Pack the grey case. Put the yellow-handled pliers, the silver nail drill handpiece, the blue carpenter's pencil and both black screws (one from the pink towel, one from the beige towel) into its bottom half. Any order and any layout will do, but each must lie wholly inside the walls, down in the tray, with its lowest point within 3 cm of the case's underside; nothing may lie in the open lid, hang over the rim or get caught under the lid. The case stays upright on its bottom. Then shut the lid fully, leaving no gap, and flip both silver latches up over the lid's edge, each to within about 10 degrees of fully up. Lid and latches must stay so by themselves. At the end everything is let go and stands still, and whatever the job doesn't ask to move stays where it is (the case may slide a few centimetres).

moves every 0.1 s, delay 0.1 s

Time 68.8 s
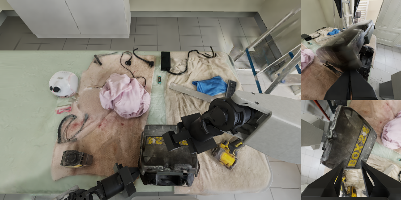C564 R525623272472596492469499595044e642576238 L496644254583535543546499411000e377576168

R496520481497515506500 L500520496
R496522480497515506500 L501518497
R499518487498516504500e518451517 L496515499e505509493
R496511498502521506500e514465510 L491512500e503505493
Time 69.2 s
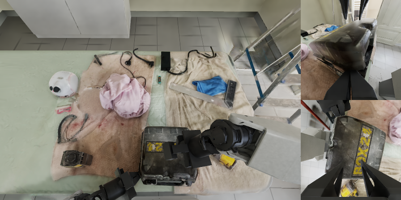C564 R523633263463592492485502599044e646579233 L496653252583535543546498411000e379580166

R499511500502517504500e510476506 L487508501
R503516496500511502500e507487501 L487507498
R504517494499504500500 L486503500
R500510499 L484501502
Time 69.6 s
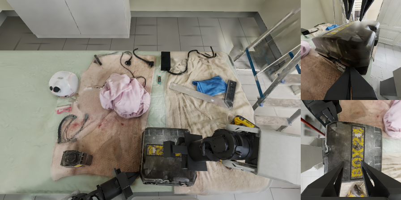C564 R522637263459591500501501600044e649572235 L492656252583534544547498412000e379580164

R498509500 L486500504498502507514
R499516496 L489499504495505513508
R499518492 L491496506494508516512
R499518490 L491494509494508516505
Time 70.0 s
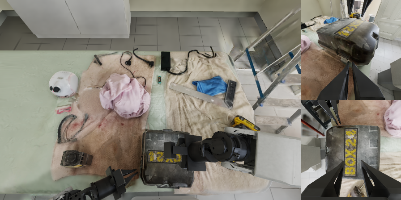C564 R523641263458591502502499600044e649572235 L486658252580547537543498410010e377576166

R498513494 L492495511495510515514
R498510498 L493495511496513513510
R499509499 L495496514499516509515
R499509499 L497497515500517506511
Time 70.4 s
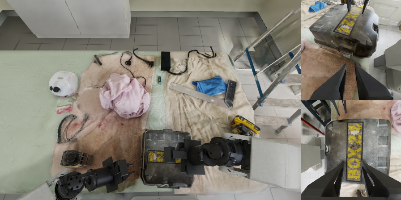C564 R524646261459591501502500600044e649574233 L483656254573565520527499404025e376574172

R500509498 L499502515500517504516
R500510498 L502502515500518503511
R501511497 L507510513501513501509
R503513497 L510514511502506500500
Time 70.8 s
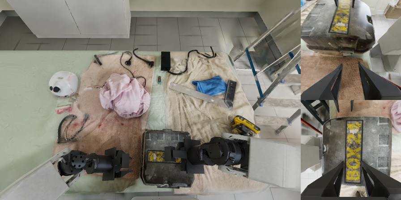C564 R524648262458591501502500600044e649575233 L482657258571570500502498400043e379578179

R504515497 L511517503501503499500
R505515497 L508514498499503499500e510516501
R508518497e502510490 L504506500
R510520497e503511489 L503502501
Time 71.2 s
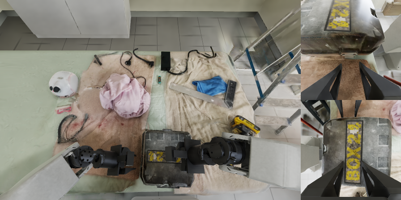C564 R524648262456590501501500600044e649575232 L485662260571570497497499400045e383584182

R511522496 L502501499
R512523495499502498500
R515525496499502496500
R516526495499502496500
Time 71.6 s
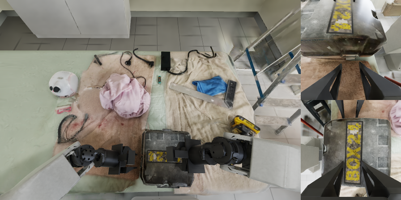C564 R523648262454589501500499600044e650576230 L486662261572570498497499400045e383585182

R518528496499502495500
R518527496499502495500
R518527495499502494500e502509490
R517527495499502494500e502509491
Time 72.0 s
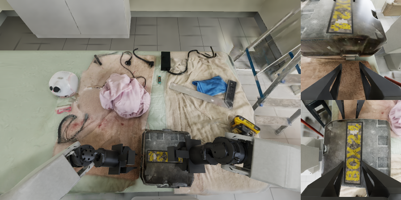C564 R523648262452588500499499600044e651576230 L486662261572570498497499400045e383585182

R518528495499503493500
R518527496499503493500
R518527495499503493500
R518527495499503493500
R518527496499503493500
R518527496499503493500 L503508500502501502508
R518527495499503493500 L506515501504502503508
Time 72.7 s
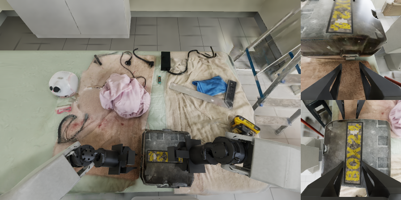C564 R523648262452588500499499600045e651577229 L485663260571570498497500400047e384586182

R518527495499503493500 L510514501502501501505
R517527495499502493500 L514509501
R518527495499503493500 L511505502
R518527496499503493500 L509503503
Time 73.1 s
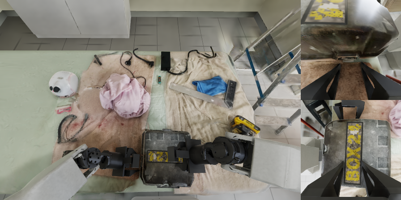C564 R523648262452588500499499600045e651577229 L488669259570572497495501400053e386589183

R518527495499502493500 L507502502
R518527495499503493500 L507501503
R518527496499503493500 L504500503
R518527496499503493500 L503500502
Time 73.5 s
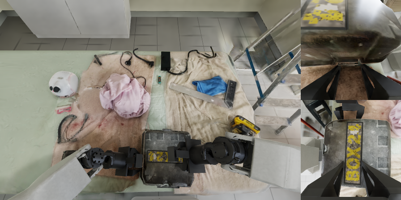C564 R523648262452588500499499600045e651577229 L491669260570571497495502400053e387591183

R517527495499502493500 L501500501501499500478
R518527495499502493500 L501500501501499500478
R518527495499503493500 L500500500500500501488
R517527496499503493500
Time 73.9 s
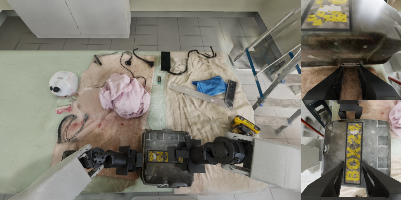C564 R523648262452588500499499600045e651577229 L491669261570571499496503400034e388591183

R518527495499503493500
R518527495499502493500
R518527495499502493500 L497500499500500508507
R518527496499503493500 L494500500500500516500
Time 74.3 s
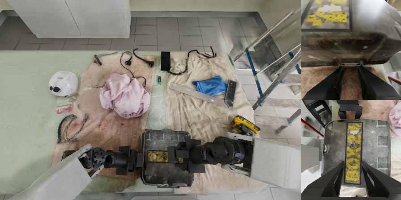C564 R523648262452588500499499600045e651577229 L491669261568573499496503400034e388591184

R518527495499503493500 L493500500501500520500
R518527495499503493500 L495497501502500518500
R518527495499503493500 L495496501501500518500
R518527495499502493500 L495495501501500519500
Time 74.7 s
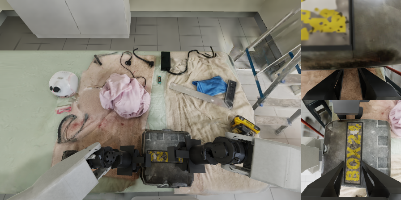C564 R523648262452588500499499600045e651577229 L489669261547588500496503400034e388590188

R518527495499503493500 L495493501501500519500
R517527495499503493500 L495491501501500518500
R518527495499503493500 L495492502500500511509
R518527495499503493500 L497493502500500505500e502501503
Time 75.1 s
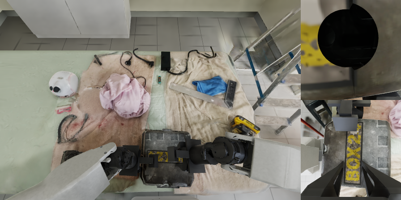C564 R523648262452588500499499600045e651577229 L486668261522597502495503400034e390591195

R518527496499503493500 L498495500500500501514e501502498
R518527496499502493500 L500496500
R518527495499502493500 L501498500500500500522
R517527495499503493500 L500499501500500500515
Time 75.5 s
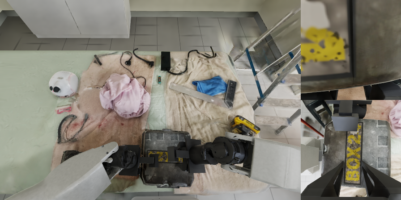C564 R523648262452588500499499600045e651577229 L486667261520598501495502400050e391591195

R518527495499503493500 L500499501501500500508
R518527495499503493500
R518527495499503493500 L500498501
R518527495499502493500 L500499502
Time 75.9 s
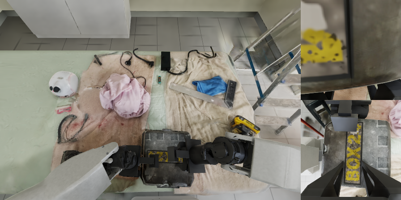C564 R523648262452588500499499600045e651577229 L486666260520598501495502400061e391591195

R518527495499503493500 L503502501500500491500
R518527495499503493500 L505504501499500483500
R518527495499502493500 L504507496498500480500
R518527495499502493500 L503511494498500481500
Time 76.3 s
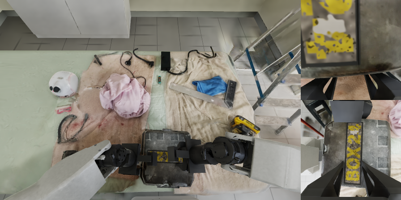C564 R523648262452588500499499600045e651577229 L488665262536593502495504400061e390591191

R517527495499503493500 L503511493497500481500
R518527495499503493500 L504511494497500481500
R518527495499502493500 L504508496498500482500
R517527495499502493500 L503506498499500482500
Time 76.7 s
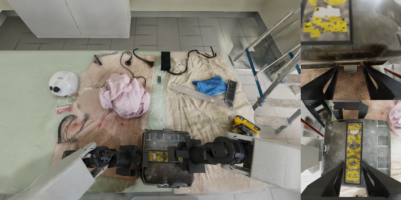C564 R523648262452588500499499600045e651577229 L490668261560580499495502400061e388591185

R517527495499502493500 L501504498499500489470e503507490
R517527495499502493500 L499505498499499497470e503505493
R517527495499502493500 L502503498500500500483
R518527495499503493500 L503501498
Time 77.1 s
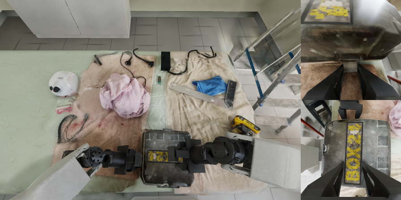C564 R523648262452588500499499600045e651577229 L489669261569572498496502400034e388592181

R517527495499503493500 L503501499
R518527495499502493500 L503501499
R517527495499502493500 L500500500501500507500
R517527495499503493500 L497499500501500515500
R518527495499503493500 L496498498500500519500
